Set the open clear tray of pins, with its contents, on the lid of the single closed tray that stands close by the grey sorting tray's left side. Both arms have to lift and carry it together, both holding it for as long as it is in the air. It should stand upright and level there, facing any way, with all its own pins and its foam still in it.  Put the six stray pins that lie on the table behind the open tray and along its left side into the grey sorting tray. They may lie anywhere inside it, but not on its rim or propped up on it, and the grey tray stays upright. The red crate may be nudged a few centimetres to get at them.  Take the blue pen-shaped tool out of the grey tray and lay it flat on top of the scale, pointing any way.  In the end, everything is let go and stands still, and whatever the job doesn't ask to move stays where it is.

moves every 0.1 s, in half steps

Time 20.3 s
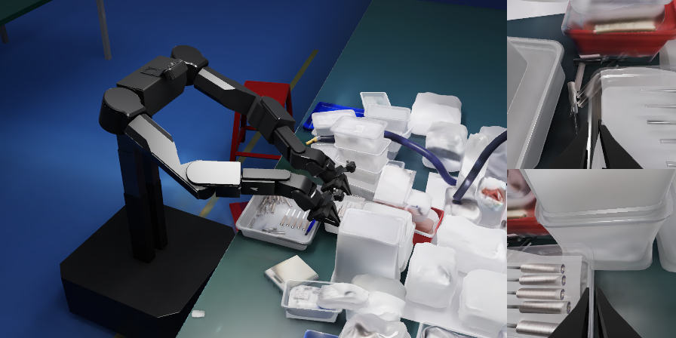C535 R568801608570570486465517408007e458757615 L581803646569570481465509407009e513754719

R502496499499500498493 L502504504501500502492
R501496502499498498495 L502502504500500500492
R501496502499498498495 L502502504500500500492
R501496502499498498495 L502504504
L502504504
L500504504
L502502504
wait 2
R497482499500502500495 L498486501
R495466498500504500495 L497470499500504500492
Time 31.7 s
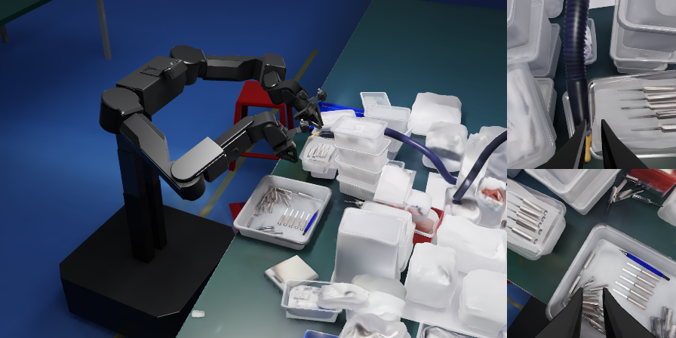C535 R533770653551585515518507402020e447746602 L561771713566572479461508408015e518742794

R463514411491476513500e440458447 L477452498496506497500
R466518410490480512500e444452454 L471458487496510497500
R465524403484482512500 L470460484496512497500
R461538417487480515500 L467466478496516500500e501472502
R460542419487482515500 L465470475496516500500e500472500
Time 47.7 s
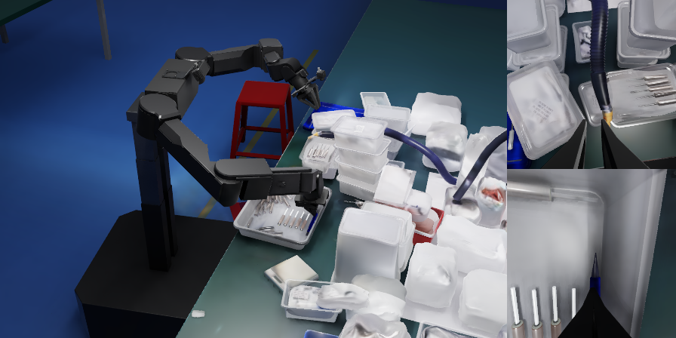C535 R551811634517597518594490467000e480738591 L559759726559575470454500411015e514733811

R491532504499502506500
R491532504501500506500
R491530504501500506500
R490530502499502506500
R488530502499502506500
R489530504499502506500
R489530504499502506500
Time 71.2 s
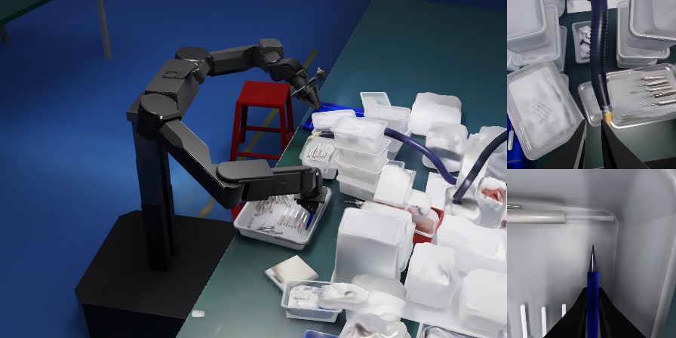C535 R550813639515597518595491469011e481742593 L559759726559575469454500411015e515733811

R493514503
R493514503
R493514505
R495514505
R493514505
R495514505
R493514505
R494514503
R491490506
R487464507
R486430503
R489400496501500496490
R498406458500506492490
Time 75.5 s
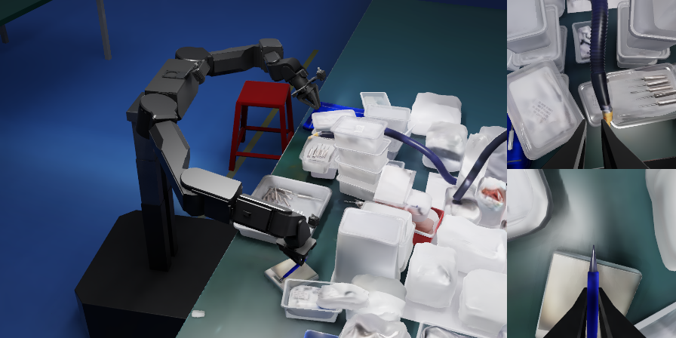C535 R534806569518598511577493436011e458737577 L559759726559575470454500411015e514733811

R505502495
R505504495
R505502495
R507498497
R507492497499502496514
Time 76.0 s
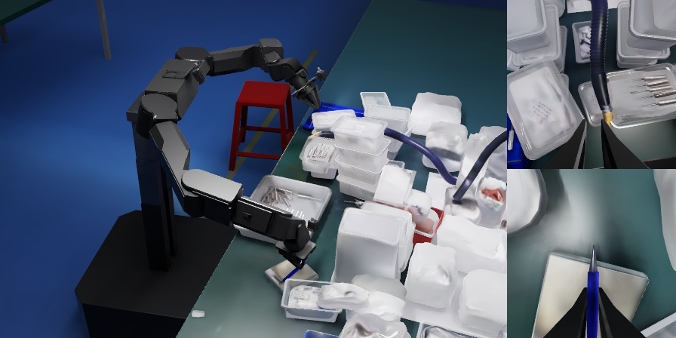C535 R534809568518598511577493436011e459738578 L559759726559575470454500411015e514733811

R507490497499502496512
R506490499501502496510
R504490497
R504490497
R504490497
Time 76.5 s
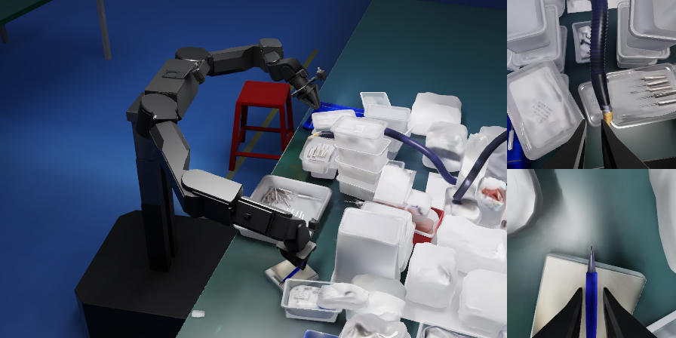C535 R534808568519598511576493435021e459738578 L559759726559575470454500411015e514733811

R502492498
R502492498
R501494496
R501494496
R499496496
R499496496
R500496498
R500496498
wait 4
R503474504500498498500
R503450507498496498500
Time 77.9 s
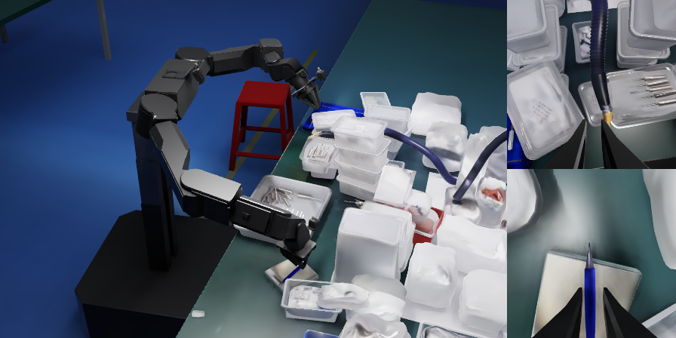C535 R534805567519598511575492434021e458737577 L559759726559575470454500411015e514733811

R514424520495492495500
R519418537495488493500
R531452557495486493500
R537488566495486495500
R539510574495484497500
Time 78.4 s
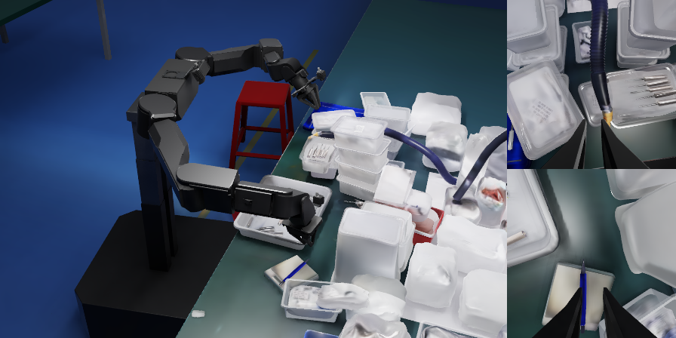C535 R541790575526596508577484438021e457732577 L559759726559575469454500411015e514733811

R530512561498486498500
R533512565498486498500
R539512564495488497500
R548514580495484497500
R534512569500486498500
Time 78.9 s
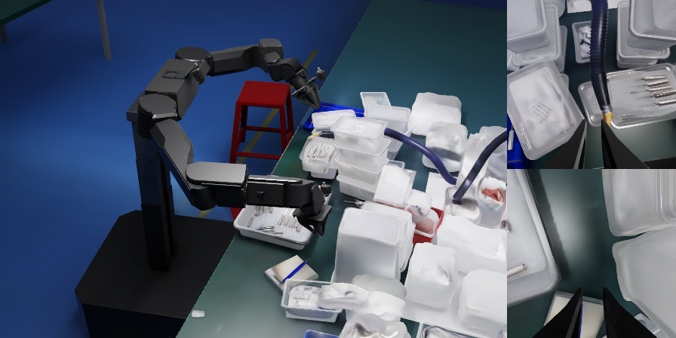C535 R549790585529595507580480444021e462733579 L559759726559575469454500411015e514733811

R533512565500486498500
R537512564497488496500
R546514581497486494500
R531514567498488498500e532522520
R529514564498488498500e532524520
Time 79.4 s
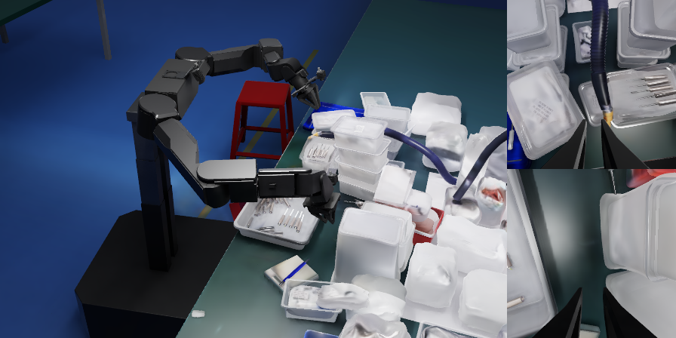C535 R559790598534594507583474450021e470735584 L559759726559575470454500411015e514733811

R535518567499488496500
R542518581499486496500
R531518563498490498500
R528516558498490498500
R534516559497490496500
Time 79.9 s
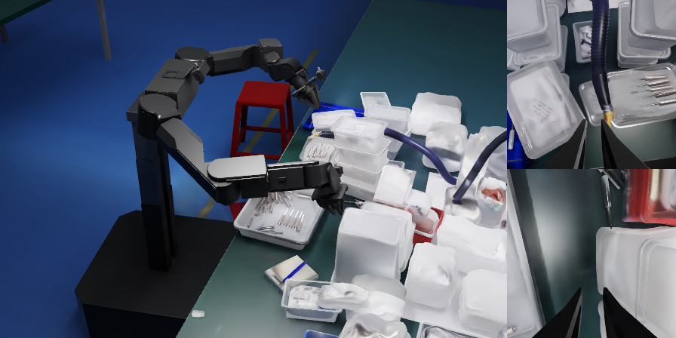C535 R567790610538592507585469457021e477737589 L559759726559575470454500411015e514733811

R546514579499488496500
R533514563500490498500
R530512551498492498500
R538512548497494496500
R548510568499490494500
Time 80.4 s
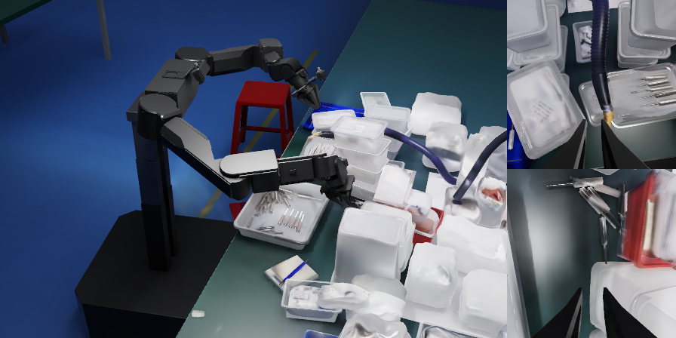C535 R576792624541591509586465464021e485738596 L559759726559575470454500411015e514733811

R533506557497492496500
R533510545497494496500
R538516538497494496500
R537520542496496499500
R526518540496494499500e530510537
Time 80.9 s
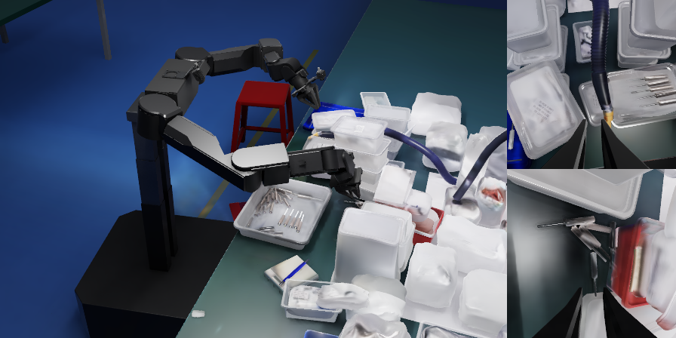C535 R584793634545589510586460469021e493738604 L559759726559575470454500411015e514733811

R516526517
R512532508
R507540505
R504542511
R500540512499500506500
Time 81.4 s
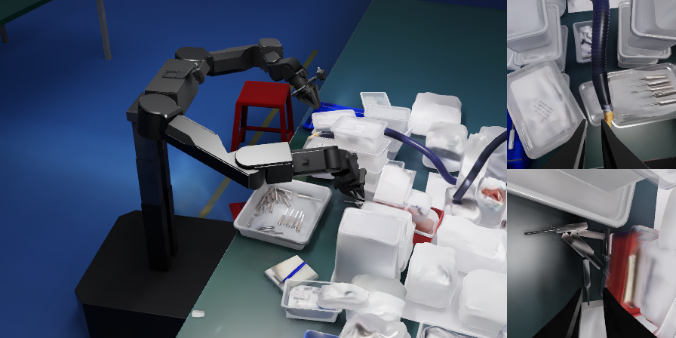C535 R588794635547588511585458469021e495739608 L559759726559575470455500411015e514733811

R498542509497500507500
R496544509497498507500
R496546509497498505500
R494544509
R492538510499498506500
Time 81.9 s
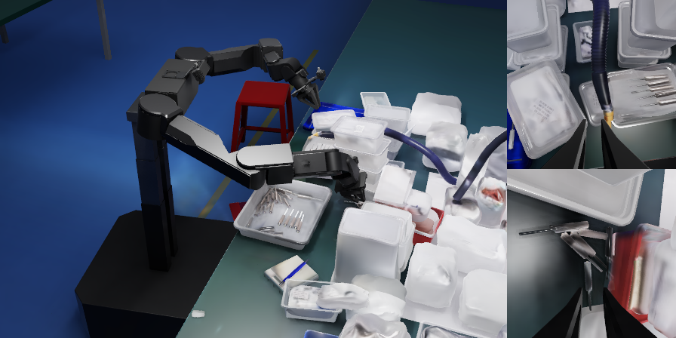C535 R589797635547588511585458469021e496740609 L559759726559575470455500411015e514733811

R494532511497498507500
R496528509
R494526513
R494524509
R494524509
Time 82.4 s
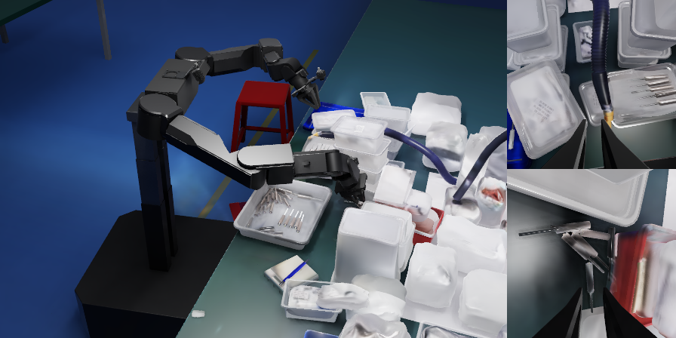C535 R589799635546588511586459469021e496740610 L559759726559575470455500411015e514733811

R496520509
R497514505
R498506500
hold
hold
R507520493
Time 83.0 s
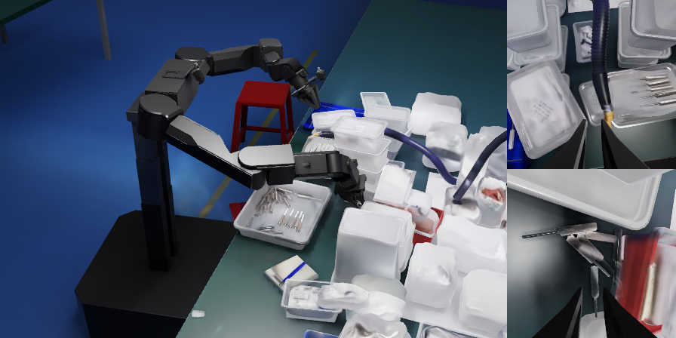C535 R589801636545589511586460470021e497741611 L559759726559575470455500411015e514733811

R514534487502502500500
R510530488
R510524488
R512520488
R512520490
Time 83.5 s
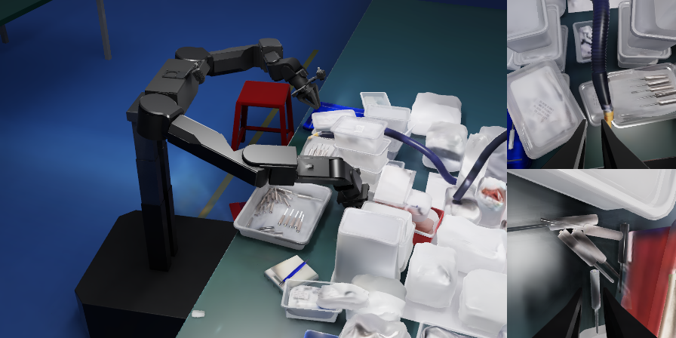C535 R591809633544589511587461469021e500742616 L559759726559575470455500411015e514733811

R511514492
R509510492
R509508494
R507508497
R506508499
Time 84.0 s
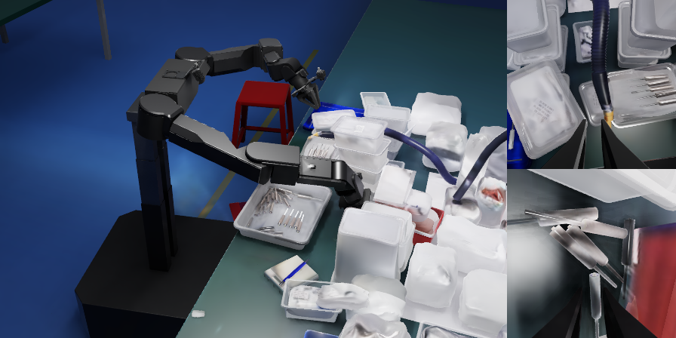C535 R593812632544589511587461469021e502742620 L559759726559575470454500411015e514733811

R506506501
R504508499
R502510498
R499510496498502500478
R497510495498502500478
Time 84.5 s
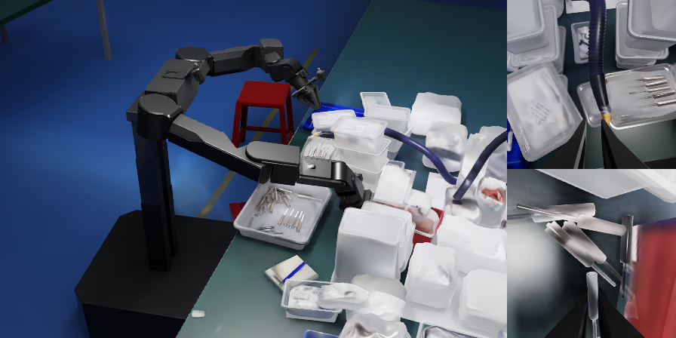C535 R593813631545589511586460468009e502742621 L559759725559575469454500411015e515733811

R497506496500500500491
R496506499500500500491
R495506497500500500491
R496506501
R495506497
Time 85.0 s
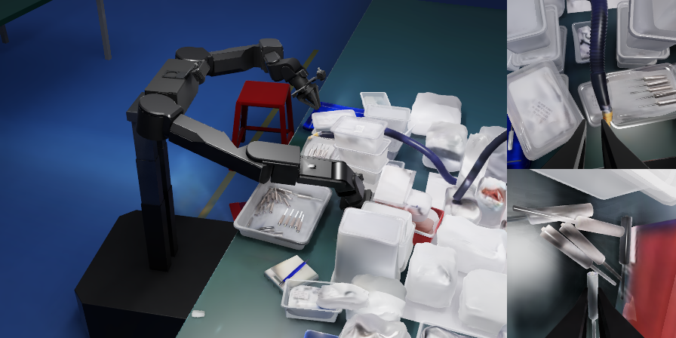C535 R594813632545588510586460468009e503742621 L559759725559575469454500411015e515733811

R495506497
R497506496
R497506496
R498506498
R498506498
R498506498
R496504501
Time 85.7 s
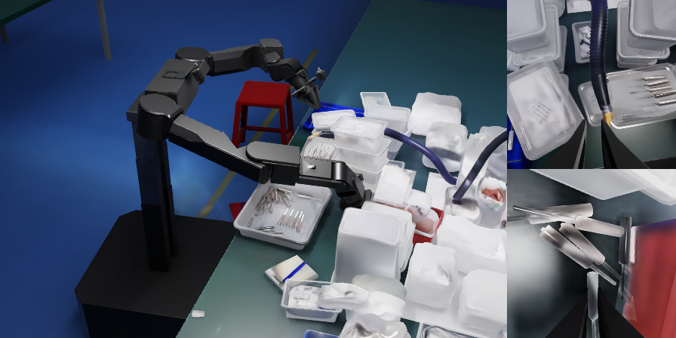C535 R594813632546588510586459468009e502742621 L559759726559575469454500411015e515733811

R496504501
R497506496
R497506496
R498506498
R498504502
R495488505
R492470510
R479446508502502500491
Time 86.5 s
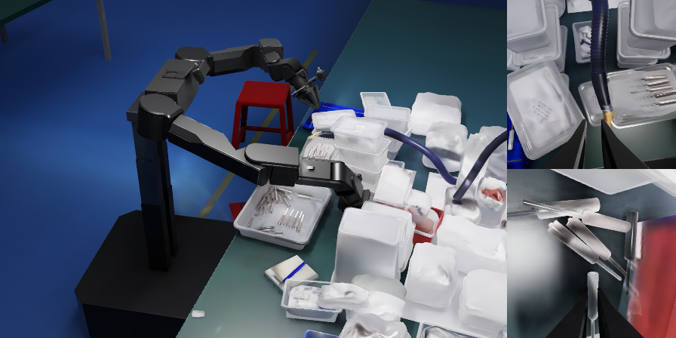C535 R592813631544590508586461468009e501743619 L559759726559575470454500411015e514733811

R474422513501506496491
R473400519504504491491
R475392527506502489491
R473406530504512489491
R467426529502522491491
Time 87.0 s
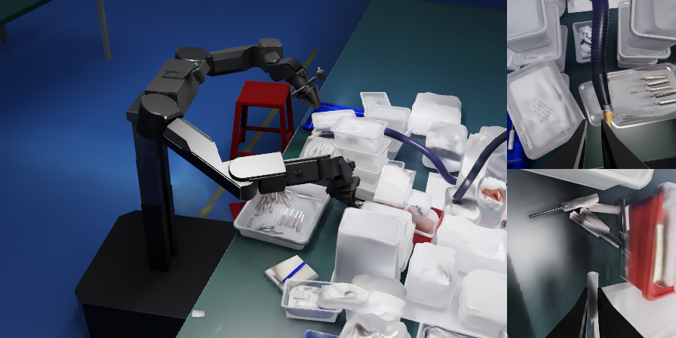C535 R580799631542591501580463453009e490746602 L559759726559575470454500411015e514733811

R467452531502524491491
R473464530502526491491
R473466528503528493491
R474464525502528491491
R474464521502530491491
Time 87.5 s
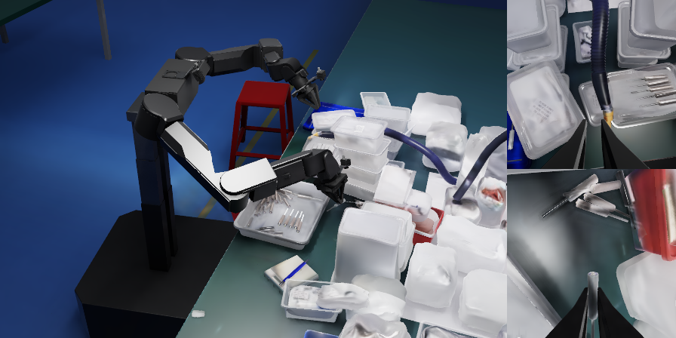C535 R570798633541590487561463430009e484754598 L559759726559575470454500411015e514733811

R473466519503530493491
R475466519502530491491
R479466516500532492491e504486499
R477468521500530492491e510474500
R474468515497530494491
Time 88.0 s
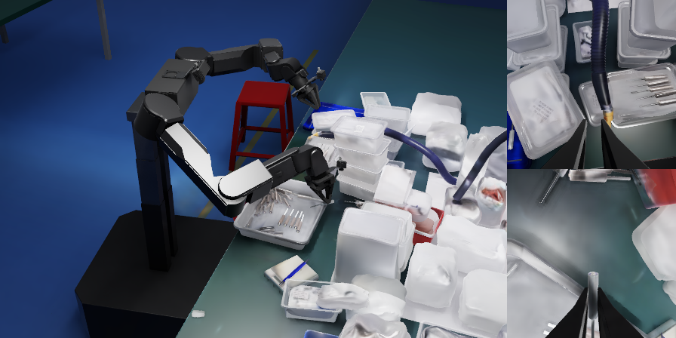C535 R560800635533591475534464413009e483756598 L559759726559575470454500411015e514733811

R478458514498530492491
R482454512497530493491
R481456508494530491491
R480462510495530493491
R476468515497528494491e534412530
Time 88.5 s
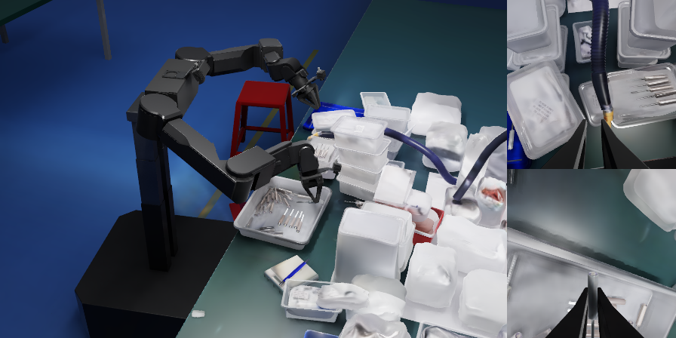C535 R551799635522591466501465407009e489741600 L559759726559575470454500411015e514733811

R483464519495528493491
R487466527497526493491
R483478530499526494491
R496496519497516494491e528468537
R513504516497504494491
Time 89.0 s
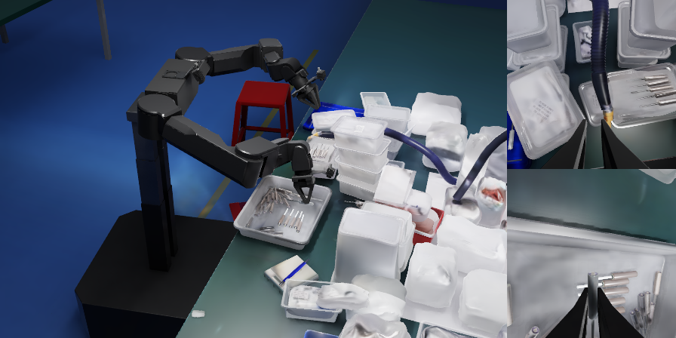C535 R544802637514591460478464409009e495733607 L559759726559575470454500411015e514733811

R516508511497504494491
R516508509499504494491
R516510507e514488522
R520500506e517478523
R525484503495500493491
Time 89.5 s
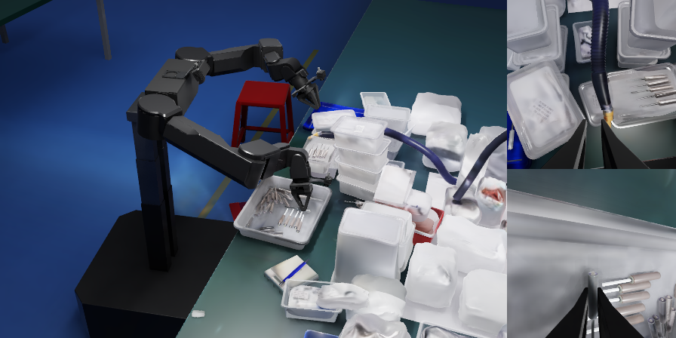C535 R542810638511591460477464410009e497736609 L559759726559575470454500411015e514733811

R531476504496502491491
R529480503497502493491
R523486506499502494491
R521490504499502494491e512480518
R518488507499500494514e511478516
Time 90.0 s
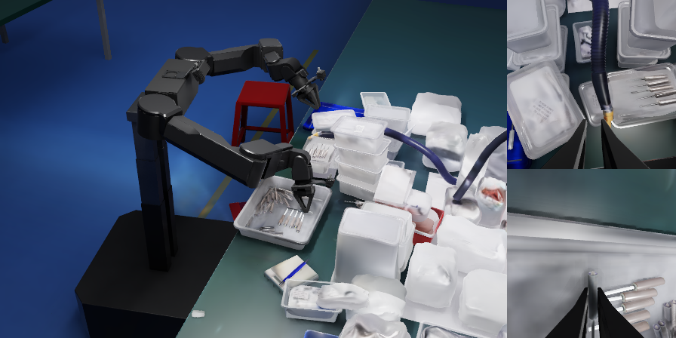C535 R544812638512591460474464410009e497736611 L559759726559575470454500411015e514733811

R520476506495498495511
R520478506497498494509
R522474508498498492500
R522474506499498494500
R520474506499498494500
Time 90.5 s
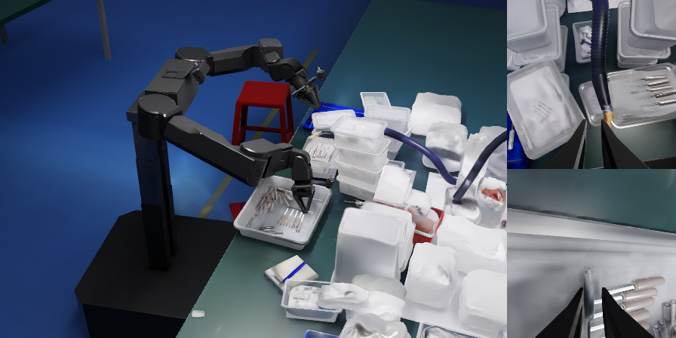C535 R544812638511591460474463411018e498735611 L559759726559575470454500411015e514733811

R522474506499500494500
R520476506499500494500
R515482503
R506490497
R502496498
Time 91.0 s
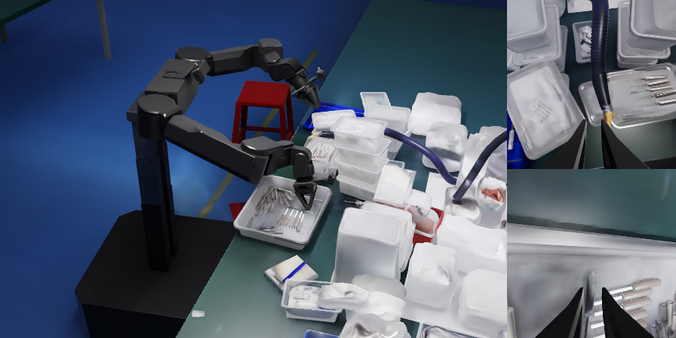C535 R546810639513590459474463410018e499733613 L559759726559575470454500411015e514733811

R502496498
hold
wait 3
Re507472513
Re513446526
R508490500495496497500e517436537
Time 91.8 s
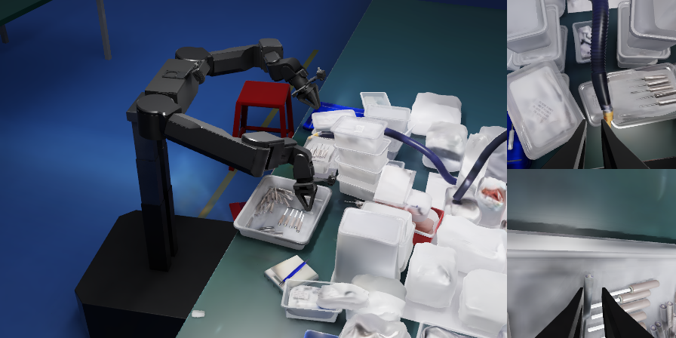C535 R546810638514591460473465410018e499728614 L559759726559575470454500411015e514733811

R503494507
R503496495
R502498491
R500502492
R499500496
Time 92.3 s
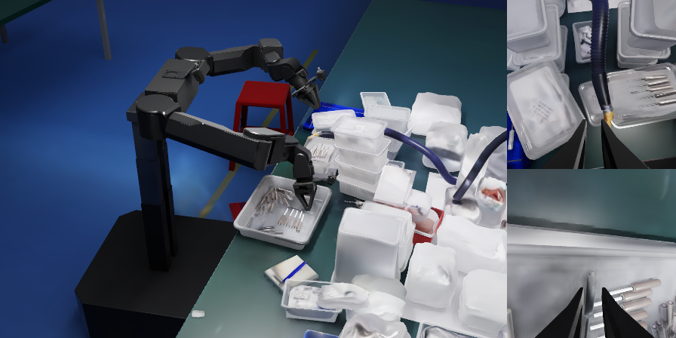C535 R546810638514590459474463411018e501725617 L559759726559575470454500411015e514733811

R504494499
R504492501
R502496502
hold
hold
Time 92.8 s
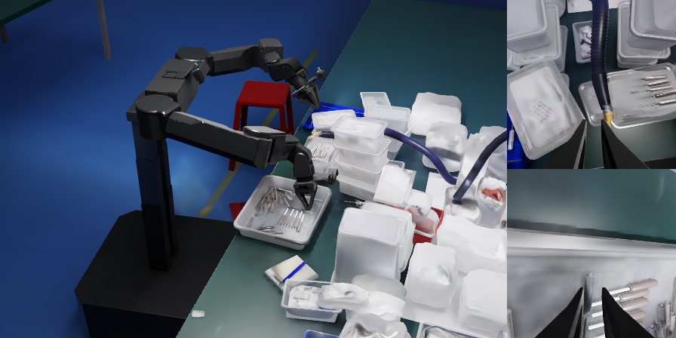C535 R546809638514590459474463411018e500723617 L559759726559575470454500411015e514733811

hold
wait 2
R506476501504502497500
R514452499507504497500
R526422497512508489500
R534406496515514485500
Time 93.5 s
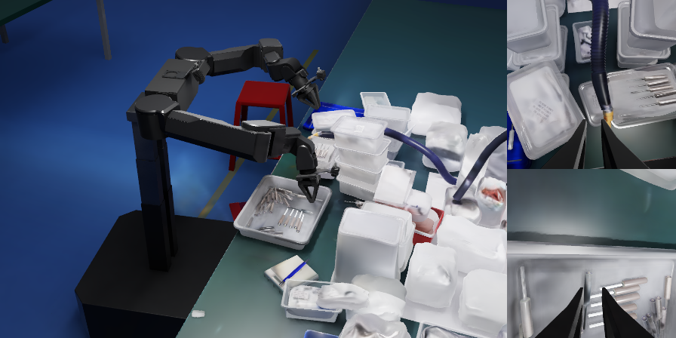C535 R549799639516591463471468410018e499719616 L559759726559575470454500411015e514733811

R539436490523518481493
R546470487526522479493
R542500484527526481500
R537518483527526483500
R536516487527524481500
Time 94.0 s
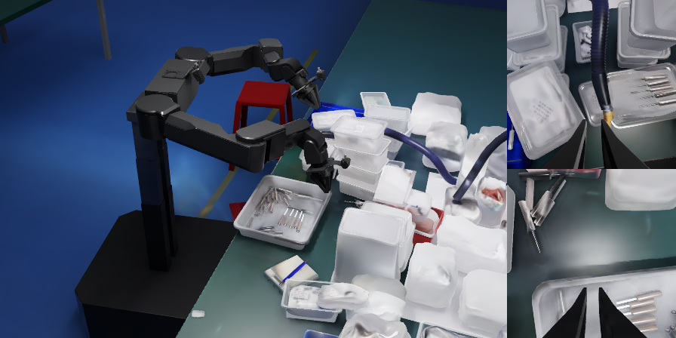C535 R561792640529593476455492411012e496722609 L559759726559575470454500411015e514733811

R539510482524526479500
R537510483524528479500
R537512483524528479500
R536514485522526479500
R536514487520526478500
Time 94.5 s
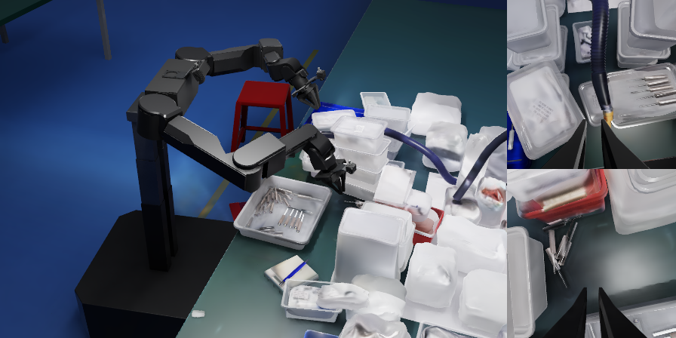C535 R573791637546587485439519423011e493738605 L559759726559575470454500411015e514733811

R537514491520526478500
R539516501520524478500
R540514498518524476500
R538514495518526476500
R537528493517524480500
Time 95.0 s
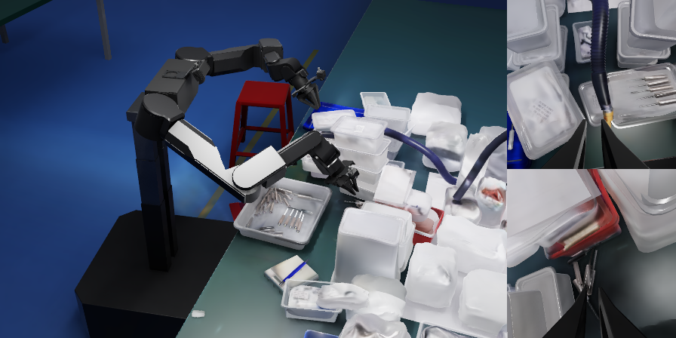C535 R585790636565574485433547443011e493757609 L559759726559575470454500411015e514733811

R533538494513518485500
R518540490507514495500
R508540488504508501500
R506536489
R504538489
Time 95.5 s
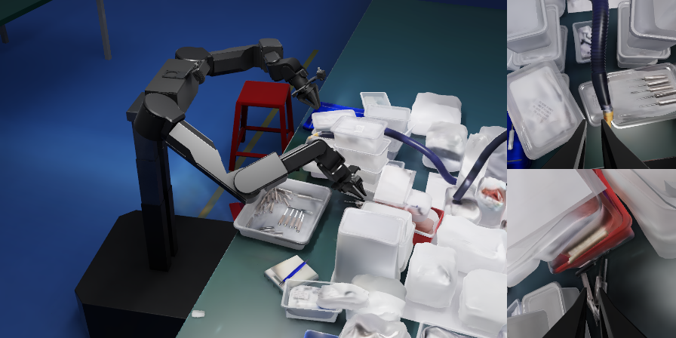C535 R591795636569571484433554449011e493764614 L559759726559575470454500411015e514733811

R500540490
R497536493
R495532493
R495532493
R495534495
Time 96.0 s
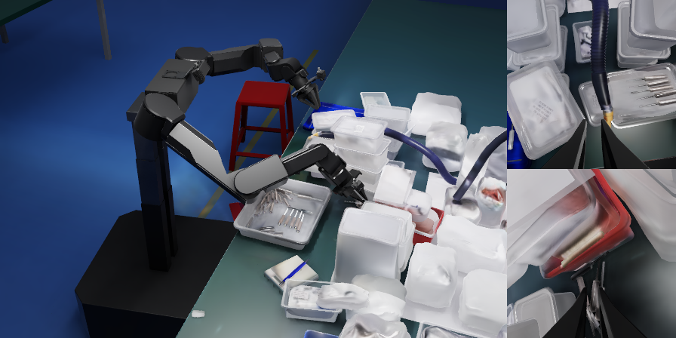C535 R592798635568571484432554450011e493765615 L559759726559575470454500411015e514733811

R495534495
R493528495
R493522495
R493518495
R493518495
R493518495
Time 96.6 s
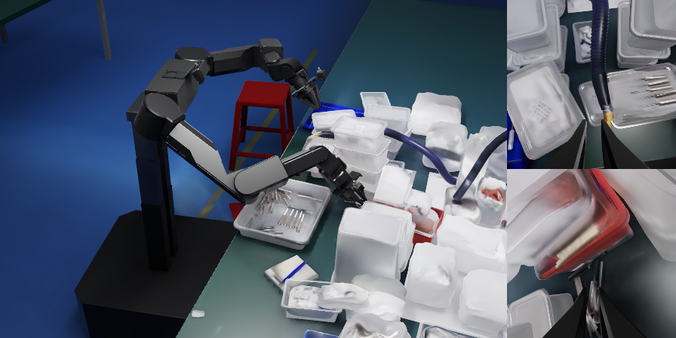C535 R592800635568571484432554450011e493766615 L559759726559575470454500411015e514733811

R493518495
R495516497
R497508496
hold
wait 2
R508514500
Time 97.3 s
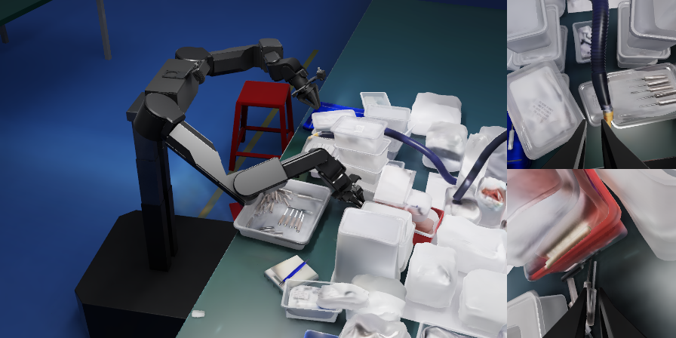C535 R592803634568572483431553450011e493767616 L559759726559575470454500411015e514733811

R516528501500500498500
R516540501
R512540498
R509532496
R503518495
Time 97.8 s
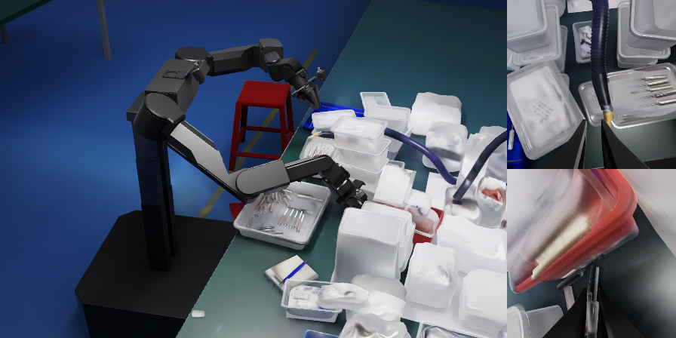C535 R596809635568571484432554451011e495768619 L559759726559575470454500411015e514733811

R505514495
R509512496
R506510497
R506502499
R508498500
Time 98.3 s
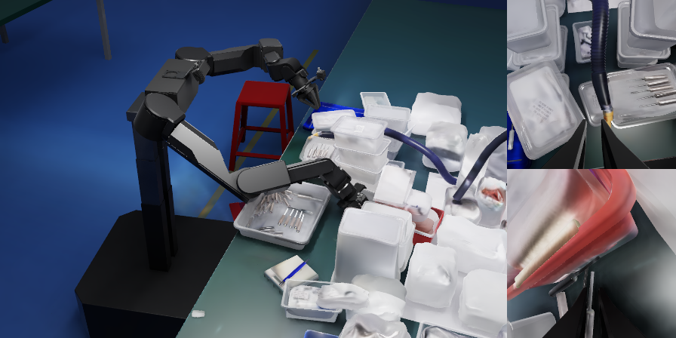C535 R597812634568571483431554451011e495768620 L559759726559575470454500411015e514733811

R506500501
R504504499
R502508500
R502510498
R500510498498500500488
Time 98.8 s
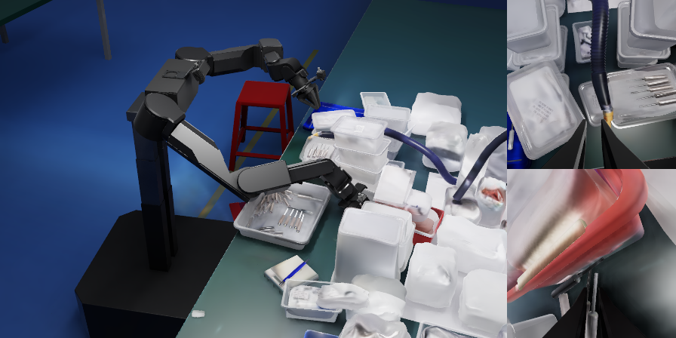C535 R598812635569571484432555451011e496768621 L559759726559575470454500411015e514733811

R498510498498500500488
R498506498
R498508500
R498508498
R496508499
R496508499
R498508500
R498506498
